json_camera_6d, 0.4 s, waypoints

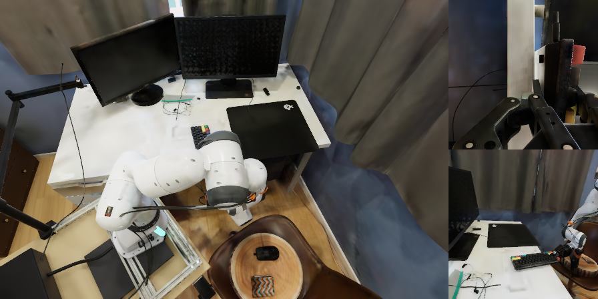R -75 77 1201, -50 -71 50, 0 -58 -81, 33. Camera 1039, 0 -58 -81
{"arm": {"position": [-0.075, 0.077, 1.201], "rotation": [-0.868, 0.402, -0.291, 0.004, -0.581, -0.814], "gripper": 0.033}}

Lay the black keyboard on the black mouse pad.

{"arm": {"position": [-0.076, 0.075, 1.202], "rotation": [-0.869, 0.402, -0.287, 0.001, -0.581, -0.814], "gripper": 0.000}}
